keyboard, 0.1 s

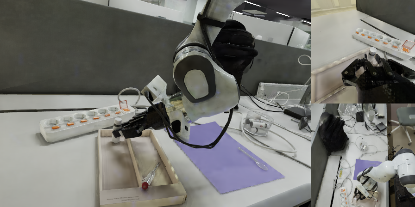R -54 303 518, -80 57 18, 22 0 97, 38. Camera 350, 6 36 93, 98 -18 0

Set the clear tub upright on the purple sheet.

> d9 r9 s2 x1
